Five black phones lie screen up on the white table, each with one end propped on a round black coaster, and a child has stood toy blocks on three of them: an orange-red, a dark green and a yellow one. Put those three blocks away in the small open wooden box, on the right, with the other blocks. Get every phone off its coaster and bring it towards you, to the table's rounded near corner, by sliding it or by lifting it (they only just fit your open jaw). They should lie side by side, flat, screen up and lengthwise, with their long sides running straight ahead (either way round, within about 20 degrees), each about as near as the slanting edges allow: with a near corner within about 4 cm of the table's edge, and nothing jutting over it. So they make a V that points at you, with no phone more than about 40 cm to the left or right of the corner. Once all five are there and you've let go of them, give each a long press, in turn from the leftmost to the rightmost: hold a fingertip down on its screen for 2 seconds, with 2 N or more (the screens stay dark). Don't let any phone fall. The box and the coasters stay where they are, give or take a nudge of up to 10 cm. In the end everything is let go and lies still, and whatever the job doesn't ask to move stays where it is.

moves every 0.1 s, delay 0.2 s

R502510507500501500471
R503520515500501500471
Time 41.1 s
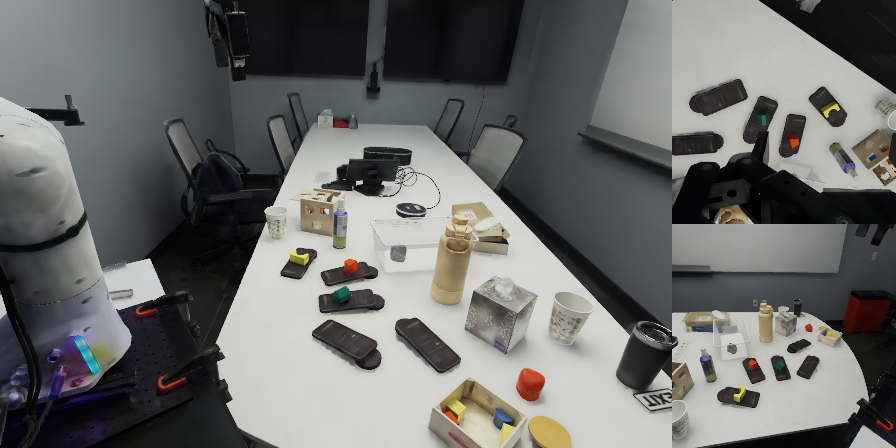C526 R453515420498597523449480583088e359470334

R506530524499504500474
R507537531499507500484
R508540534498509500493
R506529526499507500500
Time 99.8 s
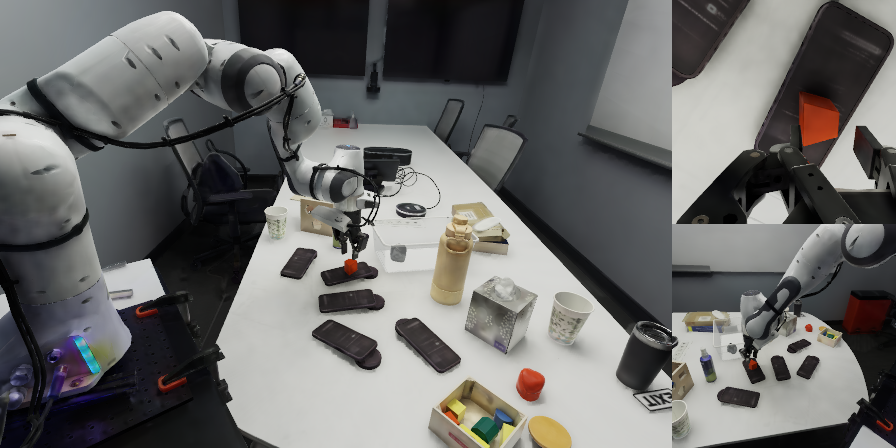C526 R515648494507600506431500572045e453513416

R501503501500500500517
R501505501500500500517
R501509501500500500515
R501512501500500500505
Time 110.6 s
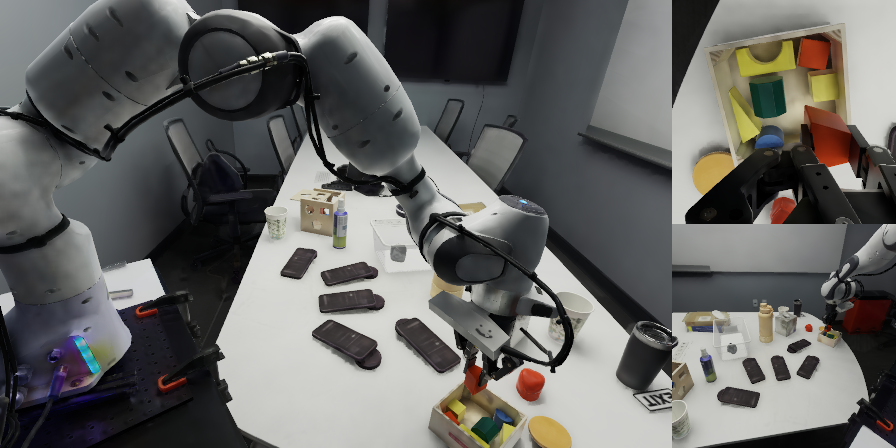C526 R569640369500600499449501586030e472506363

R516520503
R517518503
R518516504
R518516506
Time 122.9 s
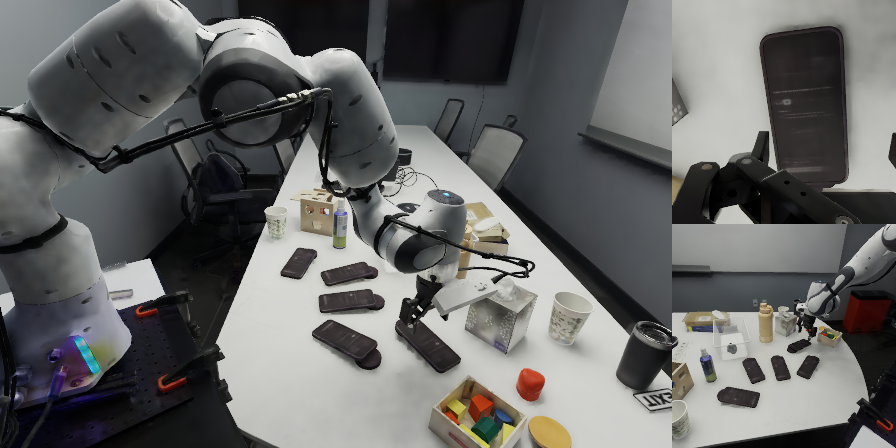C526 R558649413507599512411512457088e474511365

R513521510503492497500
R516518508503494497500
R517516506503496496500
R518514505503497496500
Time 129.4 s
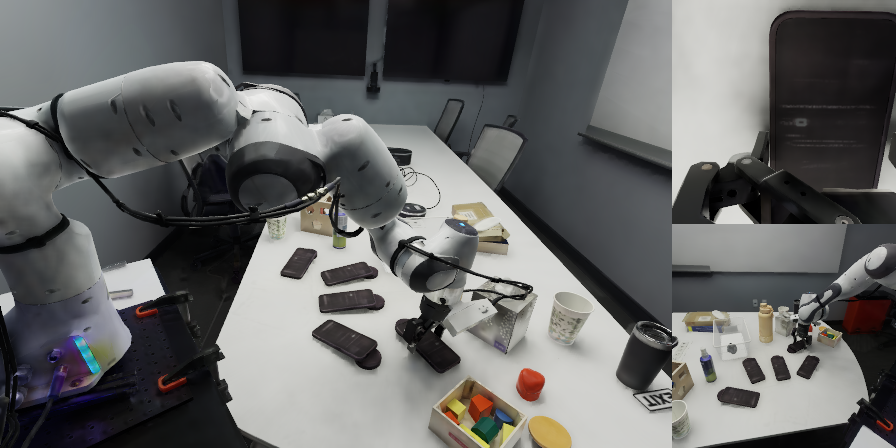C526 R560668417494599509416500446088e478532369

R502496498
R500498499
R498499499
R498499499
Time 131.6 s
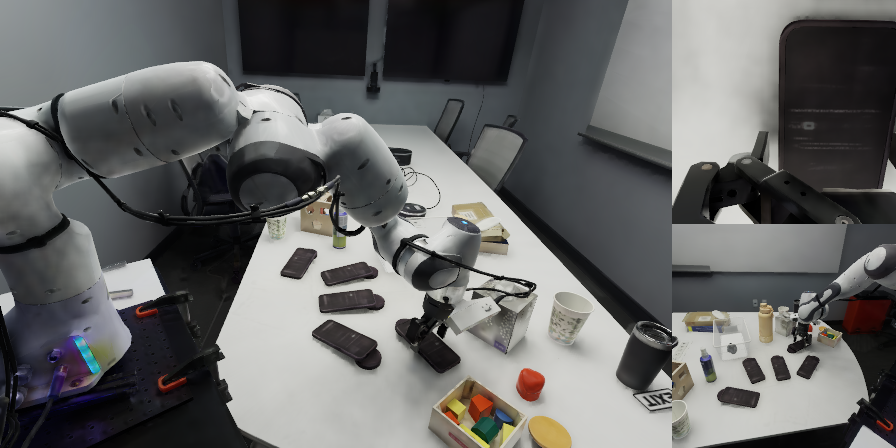C526 R561666417495599508416500445087e478532370

R501501500500500500460
R501501500500500500460
R501501500500500500460
hold
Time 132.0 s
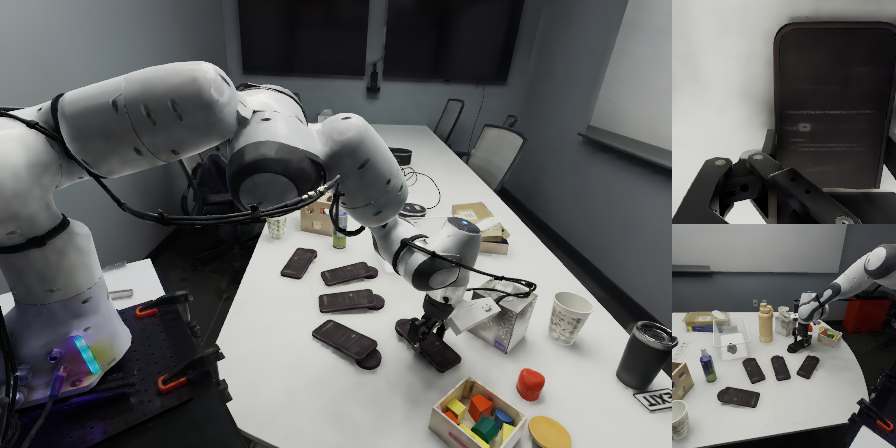C526 R561666416495600508416500445077e478532370

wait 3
R501493500
R501485500
R498475497500502500490
R494466494500503500490
R487466489500508500490
R482469486500513500490
R476475481499519500490
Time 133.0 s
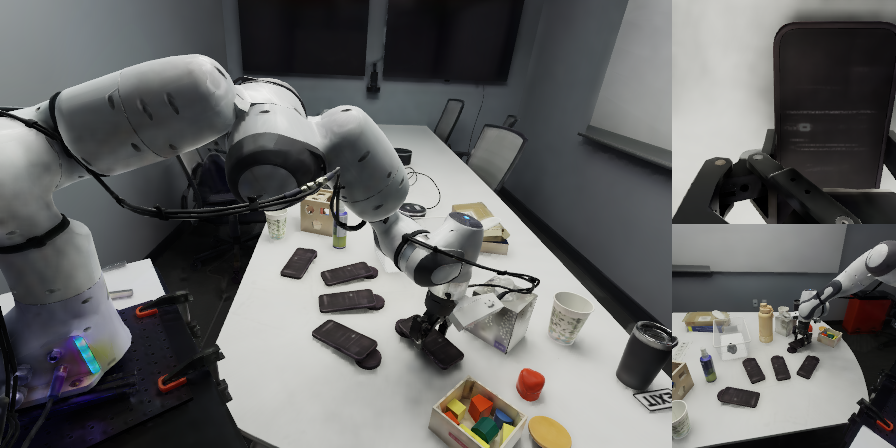C526 R562662416495600508416500446077e478529369

R472480478499522499490
R468485474498526499490
R465487472498528499490
R464488471498529499490
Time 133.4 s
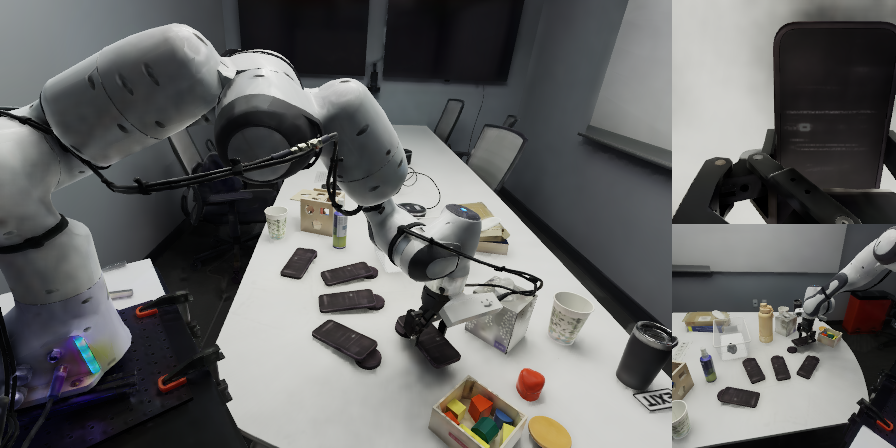C526 R558657410496600508408500462077e476519366

R464488471499529499490
R465488472499529499490
R465488473498529499490
R466488473498529499490
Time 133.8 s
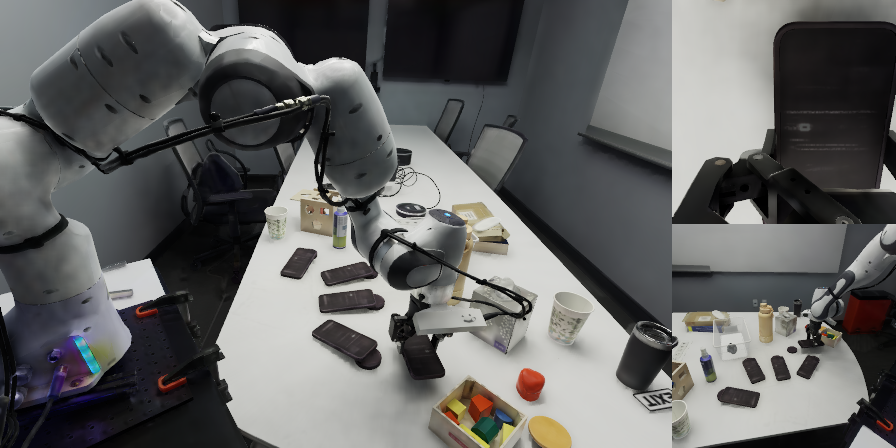C526 R549657401498600507401499489077e474510364

R466488474498529499490
R467488475498529499490
R467489476498529499490
R468489477498529499490
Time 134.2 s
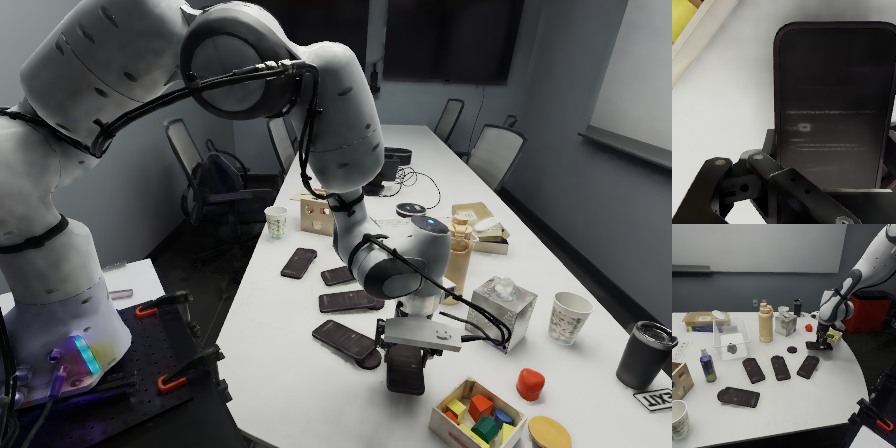C526 R540657391500600505402499518077e471504364

R468489477498529499490
R469489477498529499490
R469490477498529499490
R469492478498529499490
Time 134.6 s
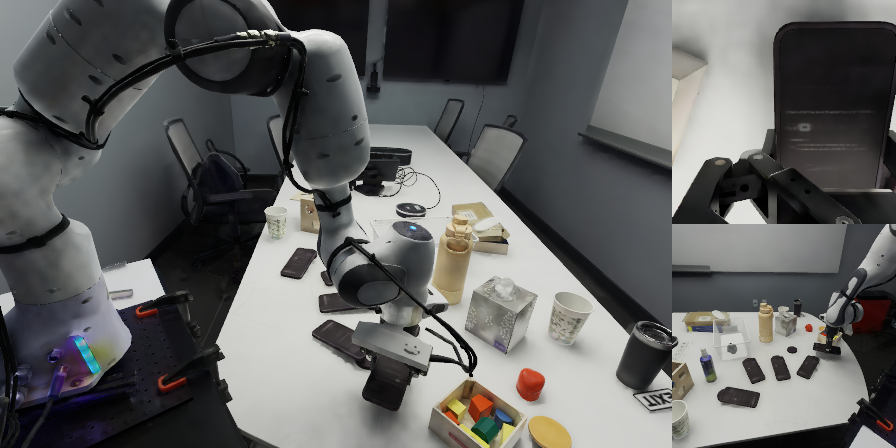C526 R531656382500600503411499546077e469498364

R469493478498528499490
R471497479499526499490
R472499480499525499490
R477506485499518499490
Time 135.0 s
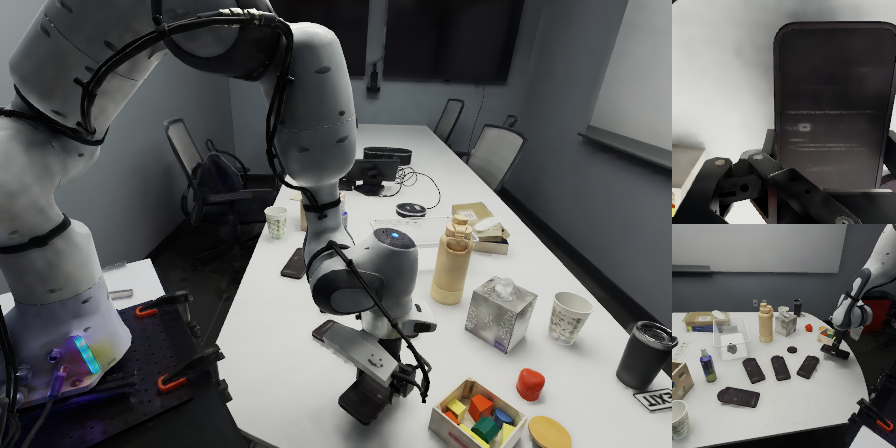C526 R523657374500600501428499570077e467495365

R483511490499511499490
R489511496500506499490
R496514501500503498490
R500516504
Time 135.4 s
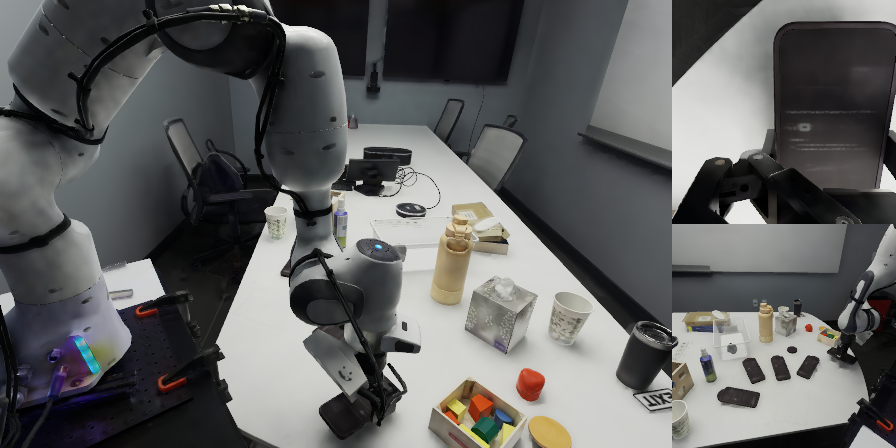C526 R516659367499600499441500581077e467495364

R502517505
R503516505
R505514505
R507513506
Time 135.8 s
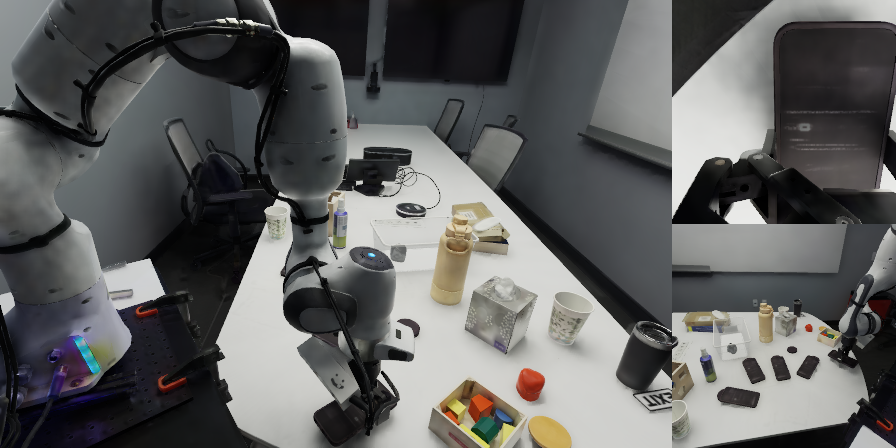C526 R513662366499600499442500582077e468497364

R508512506
R509512506
R509513506
R508511506
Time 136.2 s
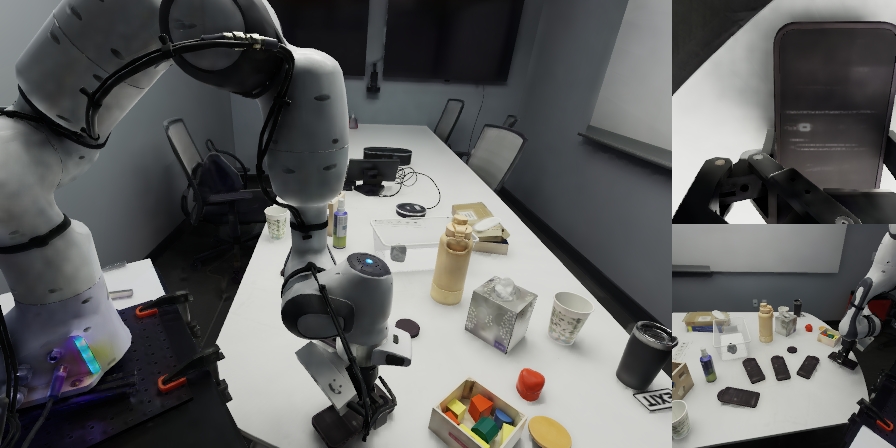C526 R513665366499600499442500582077e469499364

R508509506
R508507506
R508505506
R508504506
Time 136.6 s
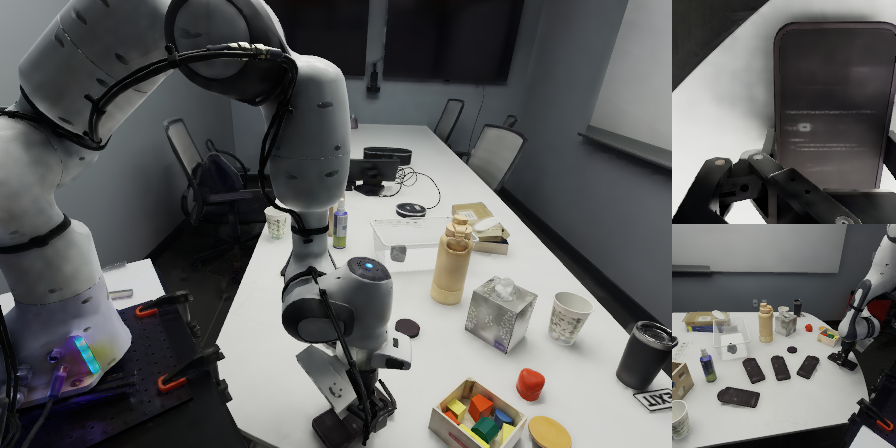C526 R513667366499600499442500582077e470501364

R507504506
R506504505
R504504504
R502502503
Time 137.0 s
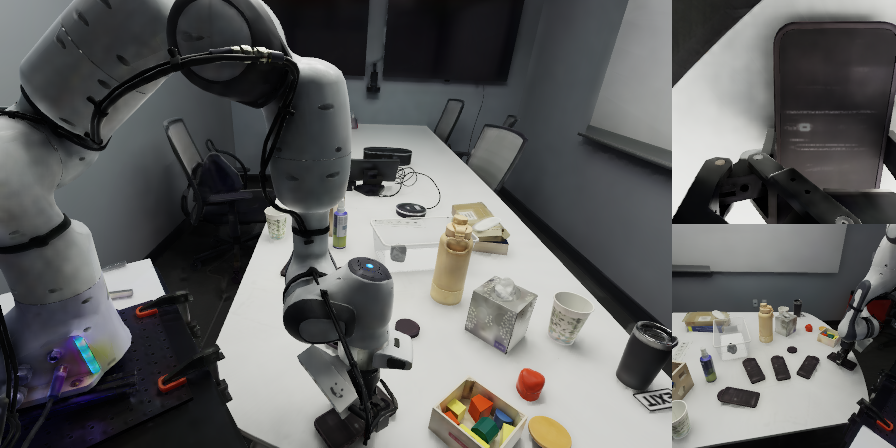C526 R514667367500600499443501582077e470501365

hold
hold
hold
hold
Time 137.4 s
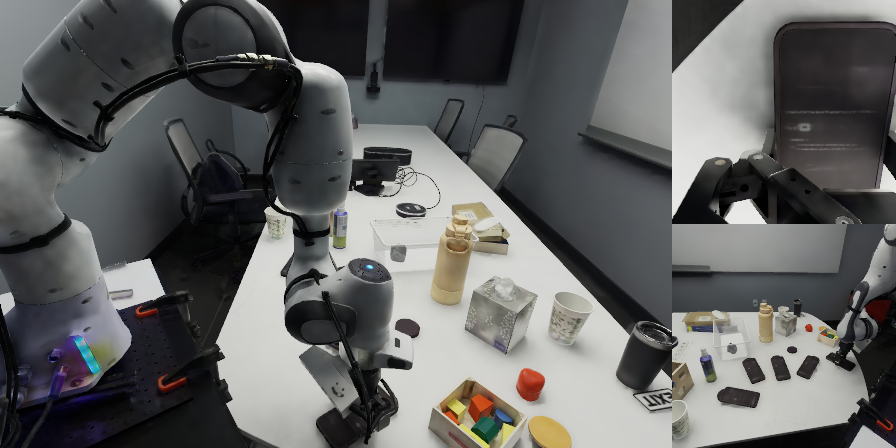C526 R515668368501600500443501582077e471503365

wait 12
R499498499500500501514
R499497499500500501511
R499497499500500501511
R498497499500500501506
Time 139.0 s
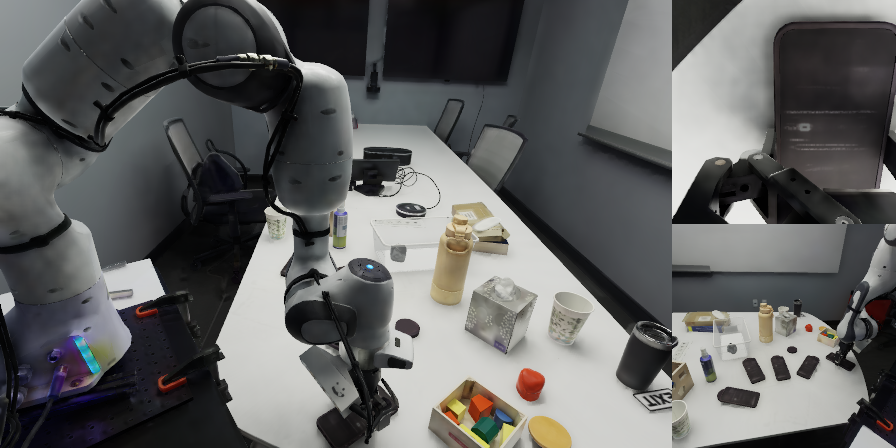C526 R515668368501600500443501582080e471502365

R496491500
R495486500
R494474501501501502500
R494465501501502502500
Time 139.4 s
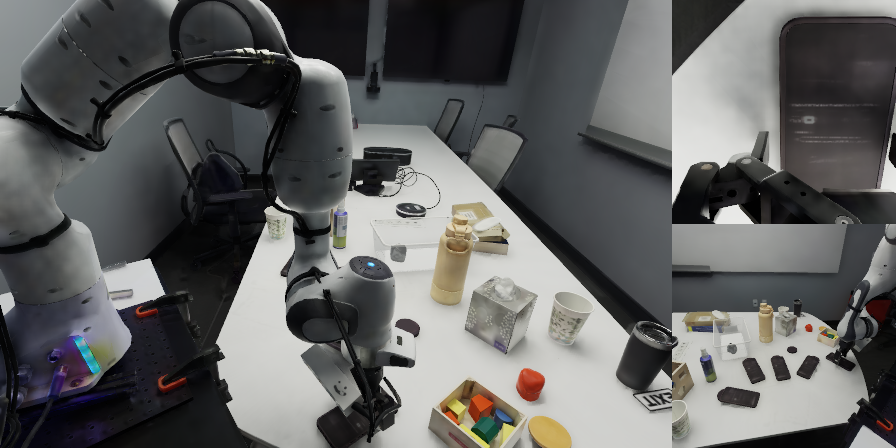C526 R516667368502600500443501582088e470502365

R493465504501506502500
R492469508502509502500
R490476513503512502500
R489483517503514502500
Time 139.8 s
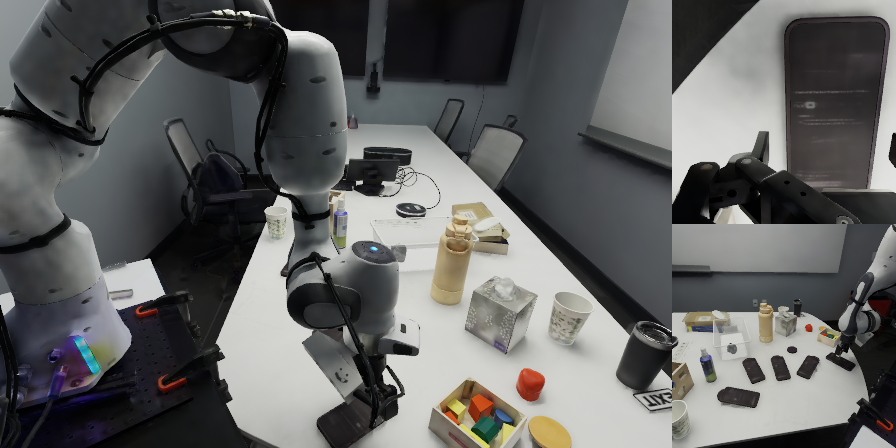C526 R517658367502600500445502584088e467495364

R489487521503516502500
R490489523503518502500
R490491529504520501500
R490492534504522501500
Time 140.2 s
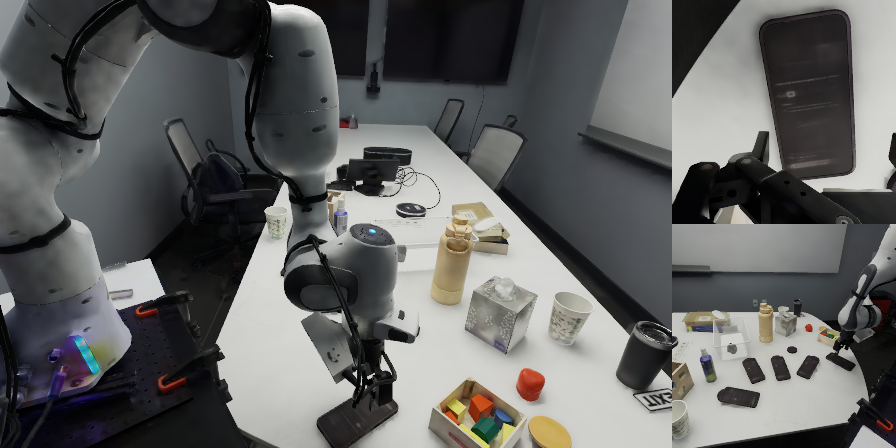C526 R516652371502600502457500590088e463489365

R490493537504524501500
R491495539504526500500
R492497539504526499500
R493499539503527498500
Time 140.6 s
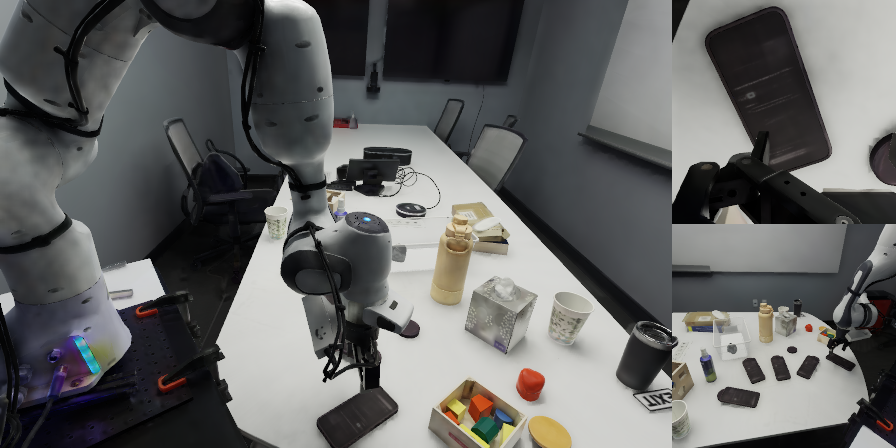C526 R515650379503600505478496598088e461487368

R493501538503527498500
R493501537503527498500
R493502537503527497500
R493503536502527497500
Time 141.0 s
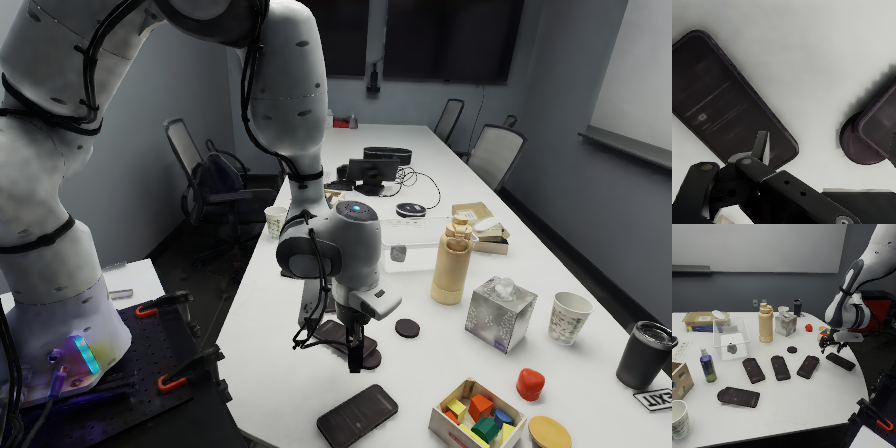C526 R513649391505600507505492600088e460486374

R493504536502527497500
R493506537502527497500
R494509536502527497500
R494512535501527497500
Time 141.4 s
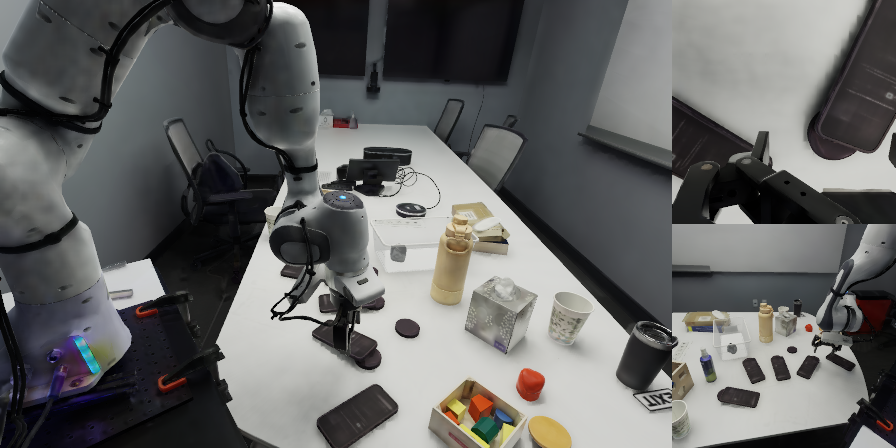C526 R512648400510599508528489595088e458486380

R495516533501525497500
R498519531500523497500
R501525524499517497500
R503529517499511498500
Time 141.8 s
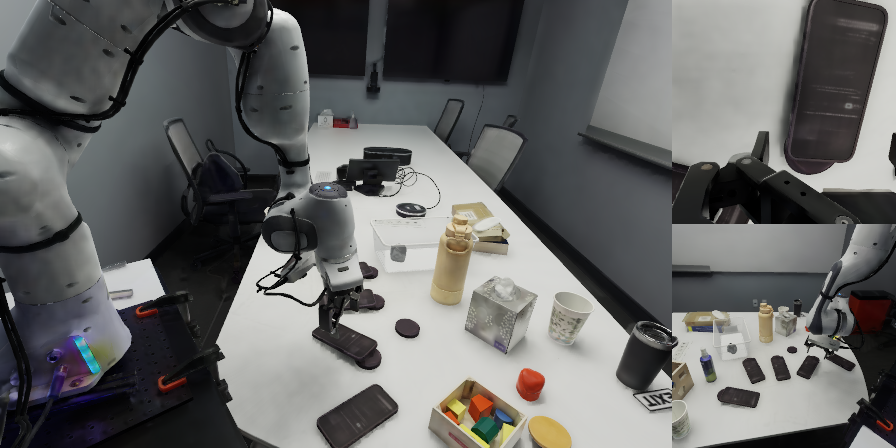C526 R510647411514599508552486584088e455487389

R504530511499506498500
R505527505499504499500
R505525502499503499500
R504523503
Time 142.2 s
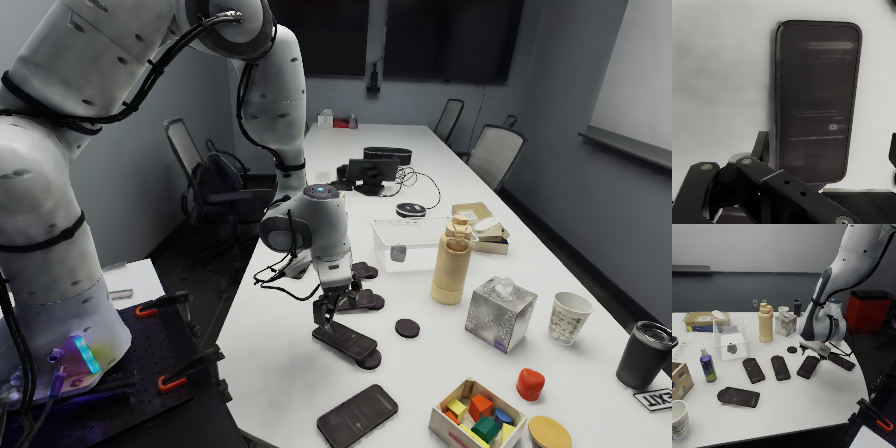C526 R509651418517598506562485577088e455491397

R504522502
R503522502
R502523503
R502522503
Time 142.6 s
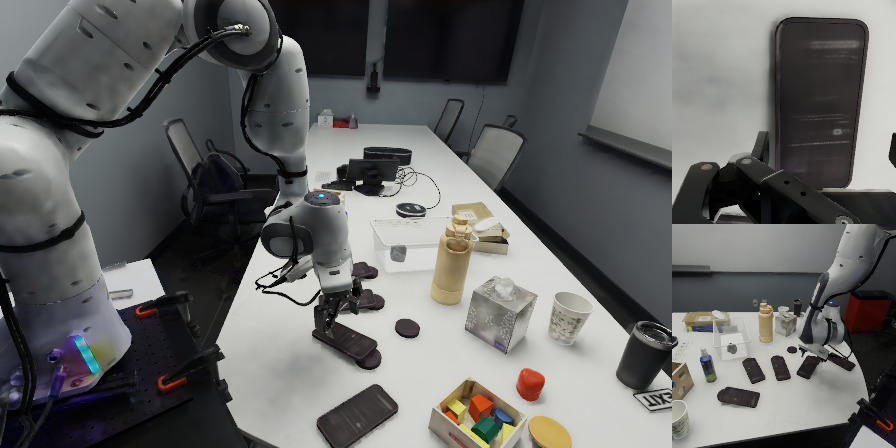C526 R509655418517598506562485577088e457495398

R501519503
R502516503
R501514503
R501512503
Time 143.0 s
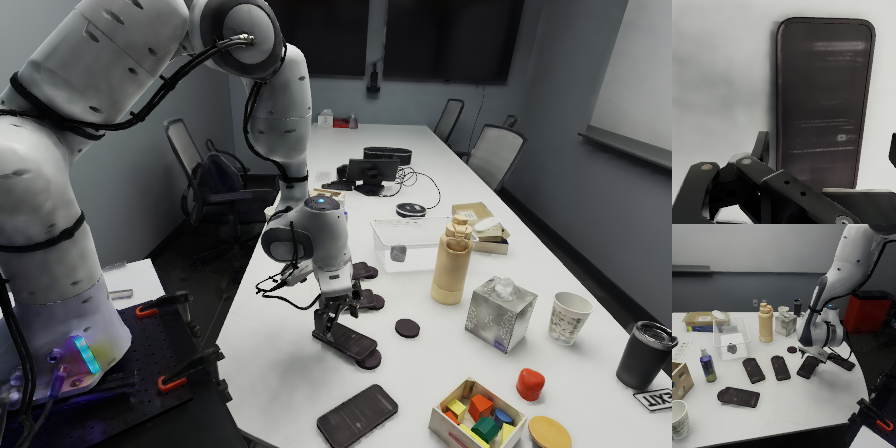C526 R509657418517598505563485577088e458497398

R501512502
R501512502
R501511501
R501509501
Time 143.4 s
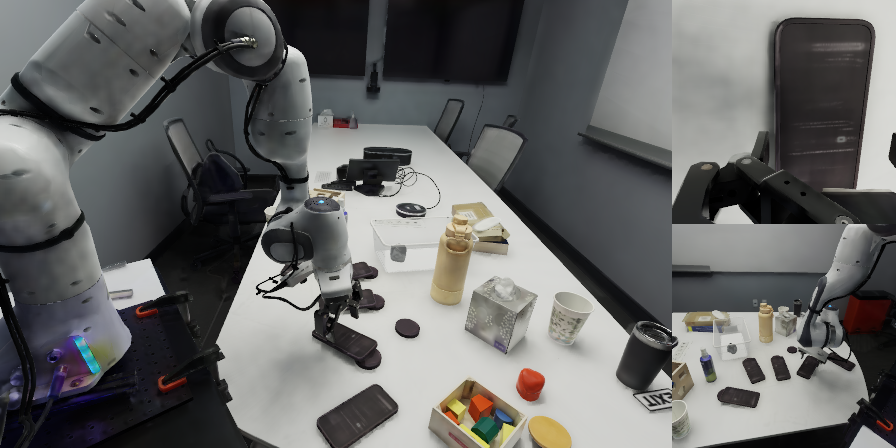C526 R510658418517598506563485576088e459498398

R501505500
hold
R501498500
R500497500
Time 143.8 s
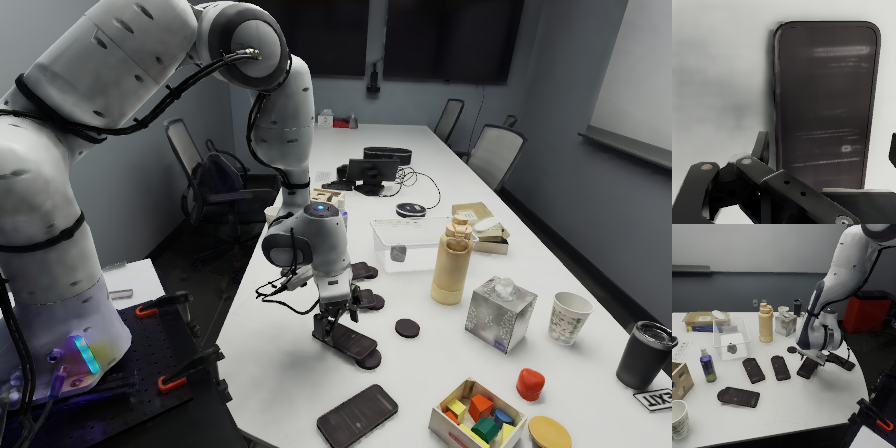C526 R510661419517598505564485575088e460501399

R500497500
R499497500
R499497499
R499497500
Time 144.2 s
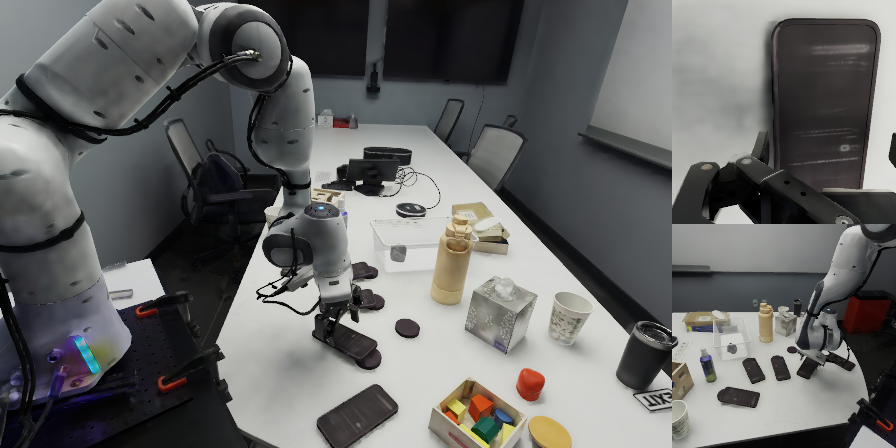C526 R510661419518598505564484576088e460501399

R499497500
R499497500
R499497500
R498497500
R498498499
R497499499
R497500499
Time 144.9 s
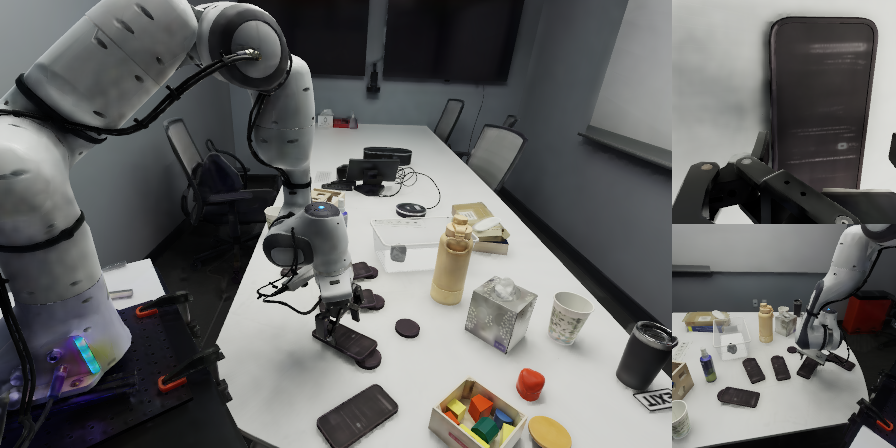C526 R510661419518598505563484576088e460501399

R496500499
R497500499
R498499499
hold
hold
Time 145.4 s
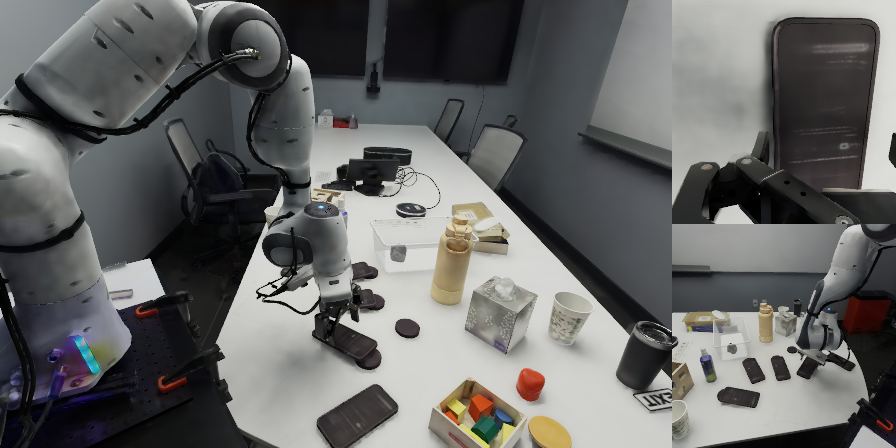C526 R510661419518598505563484576088e460500399

hold
hold
hold
hold
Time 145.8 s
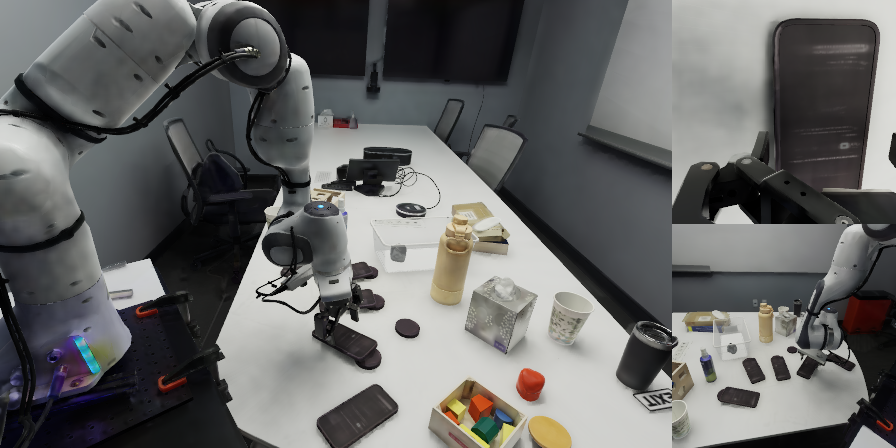C526 R510660419518598505563485576088e460500399

R500505500
R499509500499501499500
R499512500
R500515500
R500515501
R502515501
R505513503
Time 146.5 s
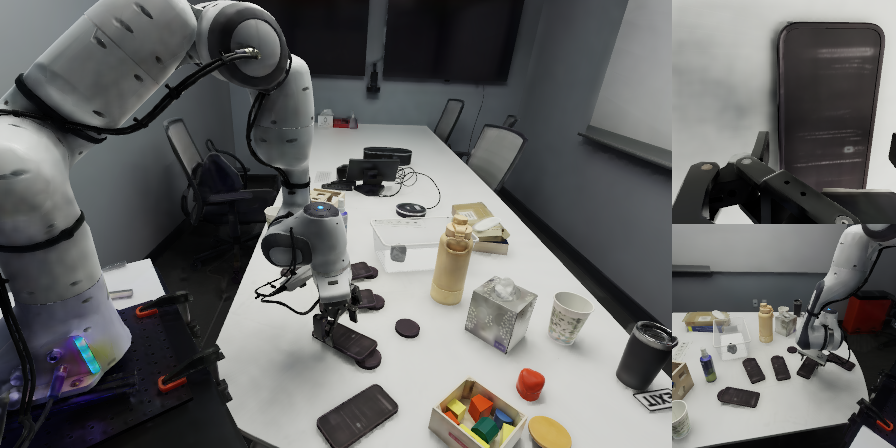C526 R509661418517598505564485576088e460500399

R507512504499501498500
R509511505498501499500
R509511505497501500500
R509512505495501502500
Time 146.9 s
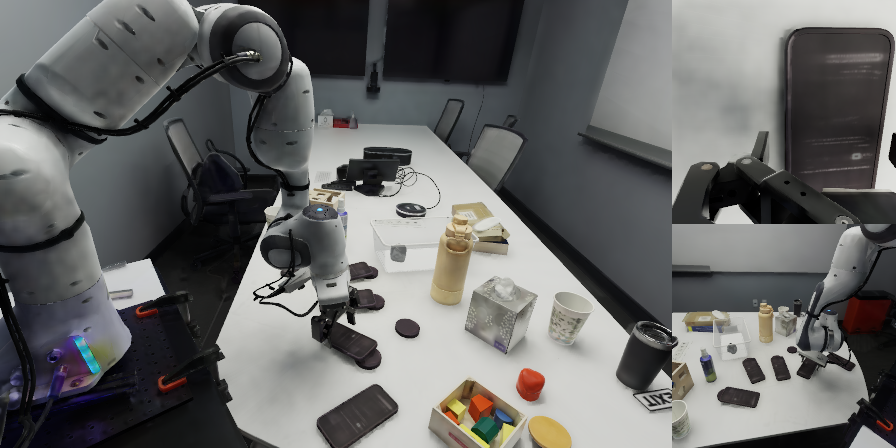C526 R508662418516599505564486576088e460501400

R508513505493501503500
R508512505492501503500
R508512505492502503500
R508513504492502503500
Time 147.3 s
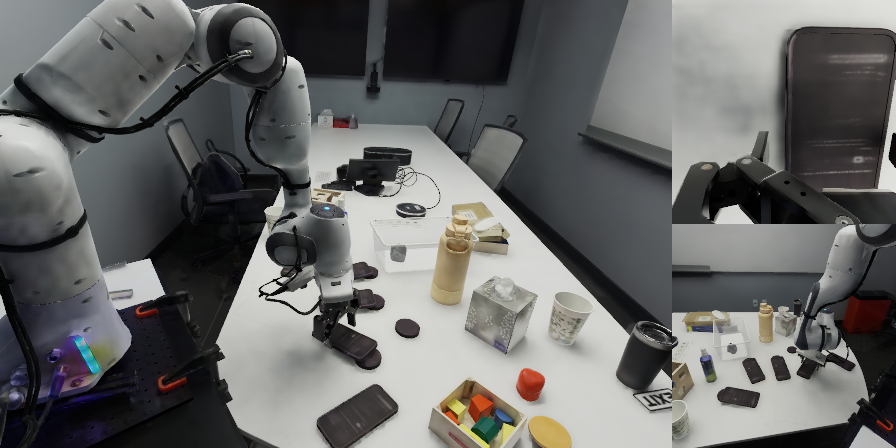C526 R508663418511599501563492577088e456501405

R509513502494502501500
R511513500495502499500
R511512499497502498500
R510511499497502498500
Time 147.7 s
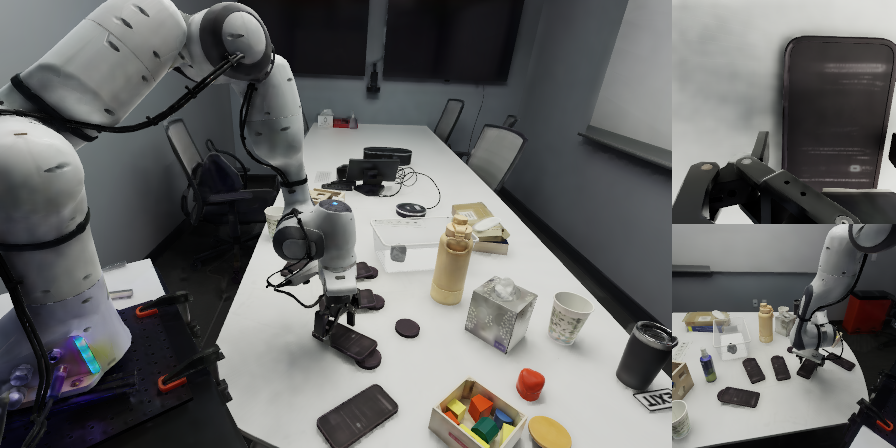C526 R507663419507600496563499577088e450502413

R510510500498502498500
R510509501498501498500
R508508502
R505507501
